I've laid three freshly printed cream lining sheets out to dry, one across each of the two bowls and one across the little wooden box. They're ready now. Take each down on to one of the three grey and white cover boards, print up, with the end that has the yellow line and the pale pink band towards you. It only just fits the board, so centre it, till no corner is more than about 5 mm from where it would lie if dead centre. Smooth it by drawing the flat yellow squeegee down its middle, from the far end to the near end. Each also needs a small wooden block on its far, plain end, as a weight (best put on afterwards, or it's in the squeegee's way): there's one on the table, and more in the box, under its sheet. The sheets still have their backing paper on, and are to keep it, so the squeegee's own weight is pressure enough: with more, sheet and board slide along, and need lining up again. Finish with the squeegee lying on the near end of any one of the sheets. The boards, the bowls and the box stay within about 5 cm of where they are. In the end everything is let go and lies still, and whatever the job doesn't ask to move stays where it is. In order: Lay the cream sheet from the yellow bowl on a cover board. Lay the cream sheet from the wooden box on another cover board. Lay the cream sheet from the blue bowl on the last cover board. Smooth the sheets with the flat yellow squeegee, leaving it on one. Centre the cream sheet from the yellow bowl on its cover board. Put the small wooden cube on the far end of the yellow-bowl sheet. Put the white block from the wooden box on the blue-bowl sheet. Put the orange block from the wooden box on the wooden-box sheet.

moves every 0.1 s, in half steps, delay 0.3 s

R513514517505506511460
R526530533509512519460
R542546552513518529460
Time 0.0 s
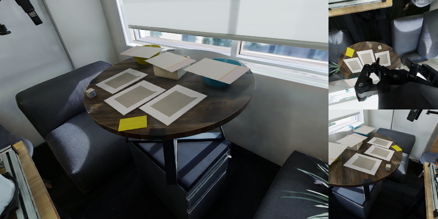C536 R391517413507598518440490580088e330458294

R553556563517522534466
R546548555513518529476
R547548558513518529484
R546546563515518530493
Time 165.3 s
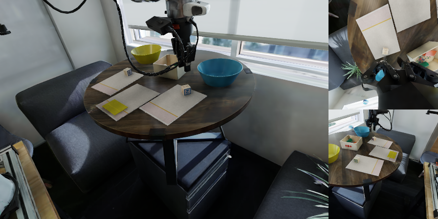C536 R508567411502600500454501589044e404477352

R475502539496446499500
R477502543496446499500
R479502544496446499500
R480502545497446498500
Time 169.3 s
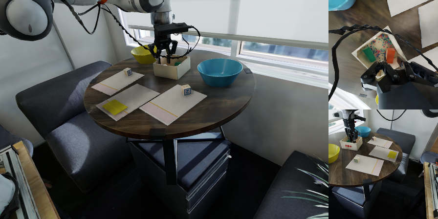C536 R488581457495600499408495461044e410502369

hold
hold
hold
hold
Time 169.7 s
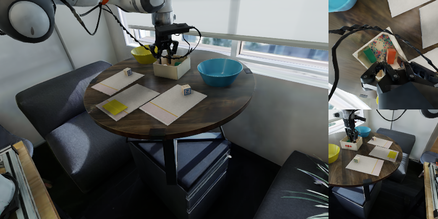C536 R488581456494600499408494461044e411503369

hold
hold
R497508498498498503500
R495514494497496505500
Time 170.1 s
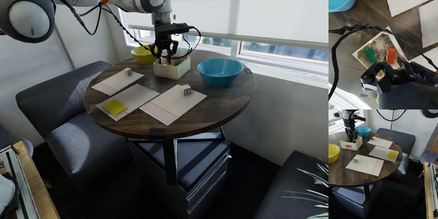C536 R488581457494600499408494462044e411503369

R497514498
R500518500
R502518504
R502514504
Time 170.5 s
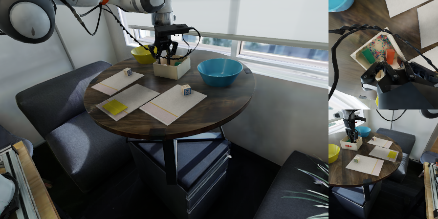C536 R487582455493600497408492462044e411504369

R504516505499496502500
R504518505e504528508
R505516506
R505512506
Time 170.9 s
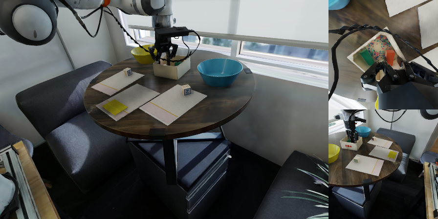C536 R487584455492600497408491462044e411505369

R504506505
R504502505
R502500504
R502500504
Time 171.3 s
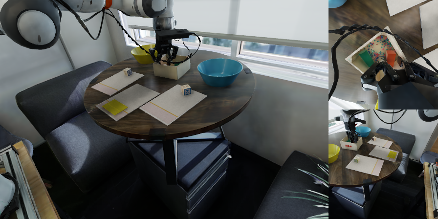C536 R487586455491600496408490462044e412507370

R500502503
hold
hold
hold
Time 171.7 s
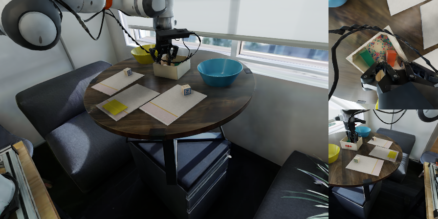C536 R487586456491600496408491462044e412508370

hold
R501500498500500500460
R501500498500500500460
R501500498500500500460
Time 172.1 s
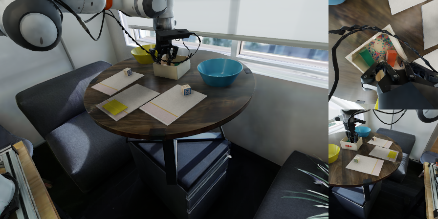C536 R487586456491600496409490460044e412508370

R501500498500500500468
R501500498500500500470
R501500498500500500470
R501500498500500500470
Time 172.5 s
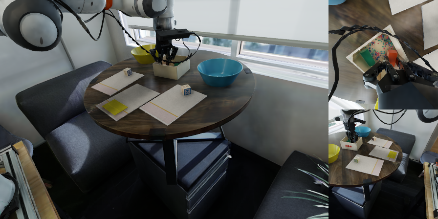C536 R487586456491600496409491460030e412508370

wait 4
R500470500502500497490
R500440500506500495490
R500410500509500491490
R498388499513500489490
R482396480510508493490
R466412458509516494490
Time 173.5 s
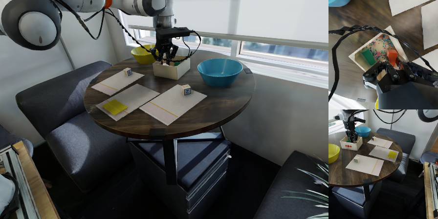C536 R488581457493600498409493460030e411505369

R446448434504528501490
R432478417502538504490
R429496414501538506490
R423506408499542504490
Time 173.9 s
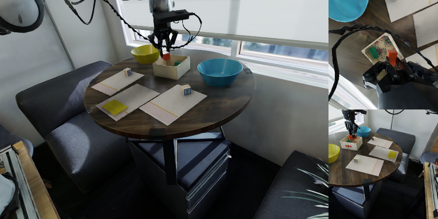C536 R489567454498600502407499463030e408493365

R421506404499544504490
R425504412499542504490
R424502411501542506490
R422500410502544504490
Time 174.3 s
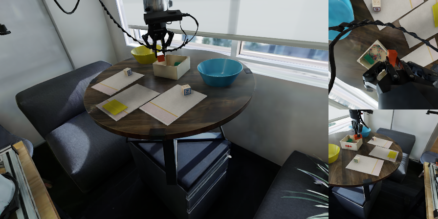C536 R483567444496600501402496480030e403480357

R427500416502540504490
R427500413500542503490
R425502412500544503490
R429502420502542501490
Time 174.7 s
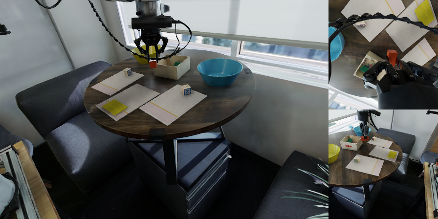C536 R477568433493600500400493495030e398472351

R432524427502538501490
R439538437503534500490
R446544449503530500490
R458548465503522500490
